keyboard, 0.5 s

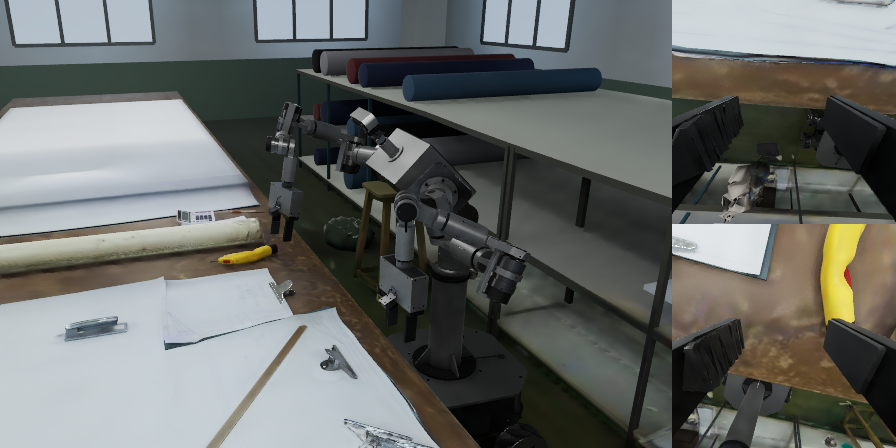R -185 716 1864, -14 98 -10, -57 1 82, 72. L 154 720 1245, -1 100 0, -43 0 90, 72. Base. Camera 825, 0 34 94, 100 0 0

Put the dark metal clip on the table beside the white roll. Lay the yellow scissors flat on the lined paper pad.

B 24 -8 -0.3
